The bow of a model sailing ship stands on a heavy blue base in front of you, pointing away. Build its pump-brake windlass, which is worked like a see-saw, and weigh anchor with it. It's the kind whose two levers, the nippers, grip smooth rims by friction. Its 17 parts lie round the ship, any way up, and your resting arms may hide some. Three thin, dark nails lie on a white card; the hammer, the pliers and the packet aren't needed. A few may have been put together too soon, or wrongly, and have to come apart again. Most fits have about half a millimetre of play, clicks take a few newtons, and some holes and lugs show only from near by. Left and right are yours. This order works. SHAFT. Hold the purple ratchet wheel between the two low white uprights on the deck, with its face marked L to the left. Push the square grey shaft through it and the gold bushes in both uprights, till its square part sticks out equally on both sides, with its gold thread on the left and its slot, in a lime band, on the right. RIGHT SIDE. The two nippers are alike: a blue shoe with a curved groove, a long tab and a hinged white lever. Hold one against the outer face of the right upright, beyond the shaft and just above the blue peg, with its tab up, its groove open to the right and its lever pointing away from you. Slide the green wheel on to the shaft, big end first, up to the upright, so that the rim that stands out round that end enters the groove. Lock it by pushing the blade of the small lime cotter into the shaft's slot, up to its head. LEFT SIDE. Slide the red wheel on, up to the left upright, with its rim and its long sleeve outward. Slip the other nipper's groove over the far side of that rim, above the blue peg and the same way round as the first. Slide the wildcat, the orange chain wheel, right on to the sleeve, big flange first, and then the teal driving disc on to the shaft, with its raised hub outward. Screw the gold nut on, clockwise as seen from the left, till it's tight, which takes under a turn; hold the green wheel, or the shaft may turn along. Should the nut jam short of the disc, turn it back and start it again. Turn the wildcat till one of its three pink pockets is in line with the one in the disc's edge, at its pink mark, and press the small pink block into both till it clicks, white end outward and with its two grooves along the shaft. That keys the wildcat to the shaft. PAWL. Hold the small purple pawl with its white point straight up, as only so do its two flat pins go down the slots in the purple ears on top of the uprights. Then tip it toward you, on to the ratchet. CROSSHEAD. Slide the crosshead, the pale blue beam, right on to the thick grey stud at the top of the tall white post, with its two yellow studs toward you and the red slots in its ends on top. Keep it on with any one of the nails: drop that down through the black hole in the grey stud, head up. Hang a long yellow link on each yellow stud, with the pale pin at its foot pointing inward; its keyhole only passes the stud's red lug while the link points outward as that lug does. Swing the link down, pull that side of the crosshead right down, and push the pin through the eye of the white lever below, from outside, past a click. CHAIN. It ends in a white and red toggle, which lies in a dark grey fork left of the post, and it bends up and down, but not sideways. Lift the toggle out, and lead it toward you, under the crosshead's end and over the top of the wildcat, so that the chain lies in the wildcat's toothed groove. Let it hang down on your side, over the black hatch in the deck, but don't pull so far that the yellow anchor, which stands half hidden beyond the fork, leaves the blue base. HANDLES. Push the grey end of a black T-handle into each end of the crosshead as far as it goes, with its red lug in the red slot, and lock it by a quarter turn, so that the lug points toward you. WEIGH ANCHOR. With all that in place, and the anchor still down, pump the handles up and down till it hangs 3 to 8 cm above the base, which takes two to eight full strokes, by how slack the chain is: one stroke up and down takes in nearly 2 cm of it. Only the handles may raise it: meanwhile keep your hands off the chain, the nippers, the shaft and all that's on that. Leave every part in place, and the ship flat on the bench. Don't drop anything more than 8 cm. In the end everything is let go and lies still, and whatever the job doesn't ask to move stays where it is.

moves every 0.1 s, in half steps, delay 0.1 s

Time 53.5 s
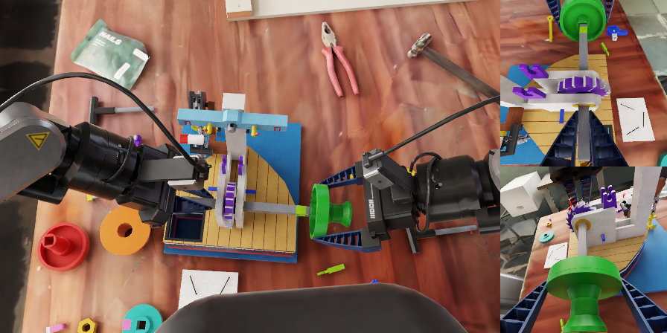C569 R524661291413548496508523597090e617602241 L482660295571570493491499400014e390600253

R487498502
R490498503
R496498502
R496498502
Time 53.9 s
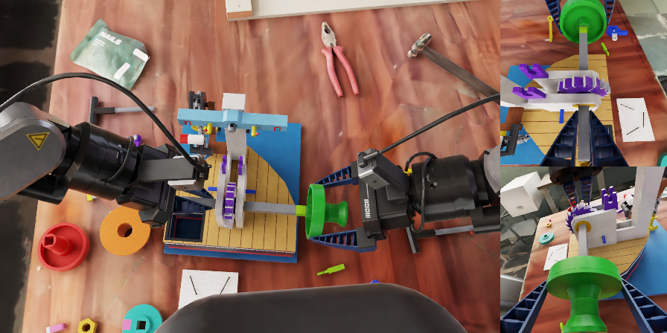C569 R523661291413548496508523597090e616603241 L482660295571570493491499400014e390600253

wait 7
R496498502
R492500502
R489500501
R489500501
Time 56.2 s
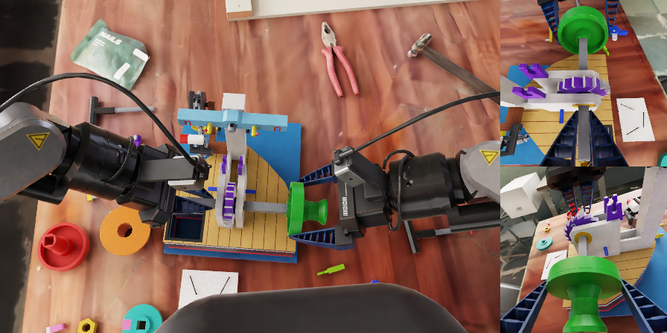C569 R514661292413548496508523597090e614605245 L482660295571570493491499400014e390600253

R487500502
R487500502
R489500501
R489500501
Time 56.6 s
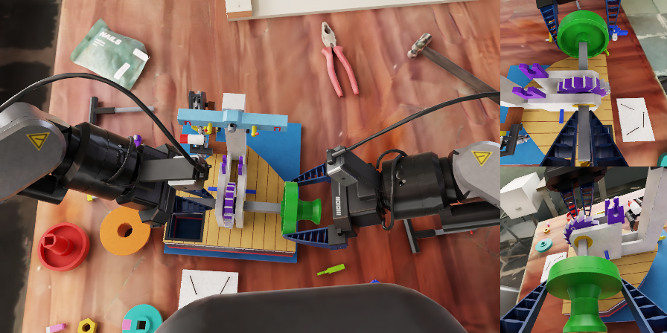C569 R512661292413548496508523597090e613606246 L482660295571570493491499400014e390600253

R487500502
R487500502
R487500502
R487500502
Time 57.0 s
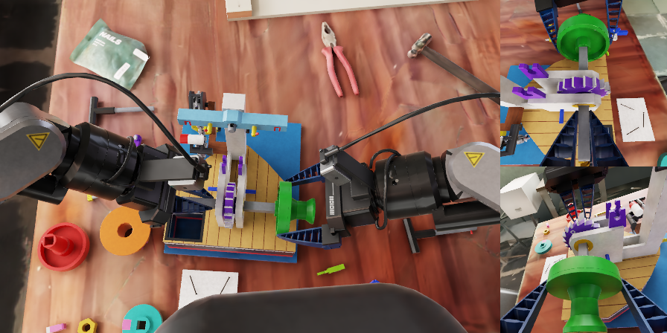C569 R510661292413548496508523597090e613607247 L482660295571570493491499400014e390600253

R489500501
R489500501
R487500502
R487500502
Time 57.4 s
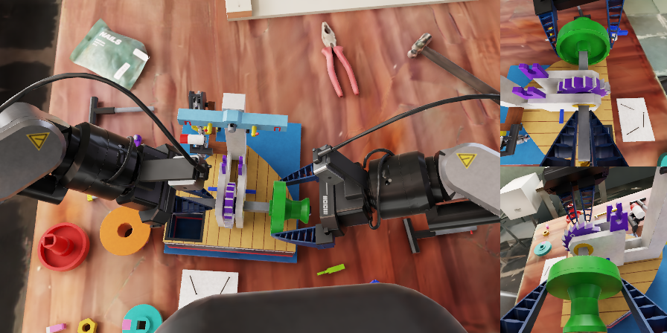C569 R508661292413548496508523597090e612607249 L482660295571570493491499400014e390600253

R489500501
R489500501
R487500502
R487500502
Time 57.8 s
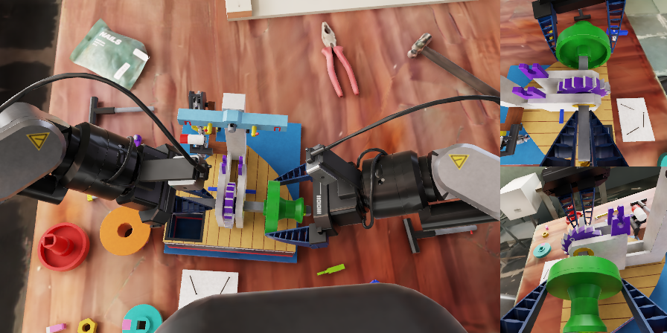C569 R505661292413548496508523597090e611608250 L482660295571570493491499400014e390600253

R487500502
R489500501e493514504
R494500501e496512500
hold
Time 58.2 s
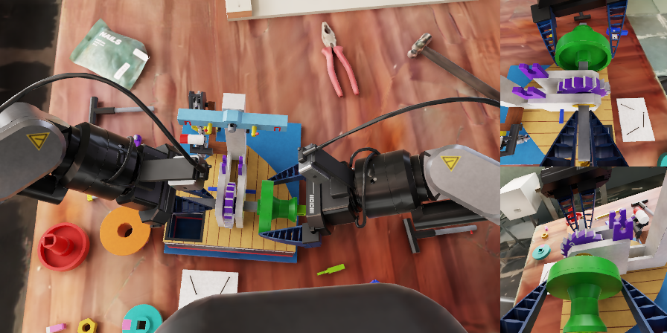C569 R503661292413548496508523597090e610610251 L482660295571570493491499400014e390600253

hold
hold
R500500500500498500514
R500500500501498502512
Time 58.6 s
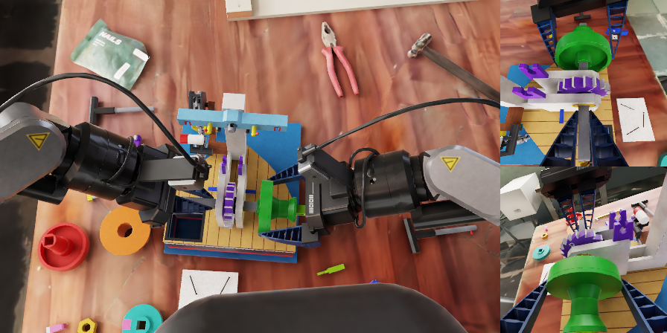C569 R503661292413548496508523597091e610610250 L482660295571570493491499400014e390600253

R521490501500500500509
R544484498
R563500488505492488500
R574524474511484481500
